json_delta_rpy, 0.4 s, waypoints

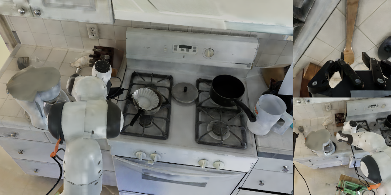R 558 401 83, 15 34 -93, -90 43 1, 51. Camera -83 -271 1201, 53 30 -79, 51 -86 1

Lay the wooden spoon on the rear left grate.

{"arm": {"position": {"x": 7.0, "y": 8.9, "z": -72.1}, "rotation": {"roll": 0.1, "pitch": -0.1, "yaw": 0.1}}}
